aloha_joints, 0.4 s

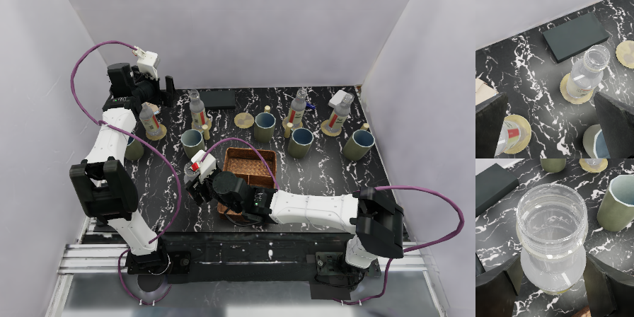R joints 72 99 67 17 17 5, 209 180 196, 56 79 -25, 81 -58 0, 60. L joints 7 103 92 -13 28 12, 529 307 249, 86 -36 -37, -38 -93 1, 90. Camera -98 44 853, 50 1 -86, 1 -100 -1
[0.126, 1.801, 1.604, -0.231, 0.483, 0.209, 0.99, 1.262, 1.730, 1.171, 0.297, 0.293, 0.087, 0.66]

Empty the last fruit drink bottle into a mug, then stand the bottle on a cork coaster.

[0.126, 1.801, 1.604, -0.231, 0.483, 0.209, 1.00, 1.160, 1.704, 1.238, 0.296, 0.416, 0.150, 0.21]
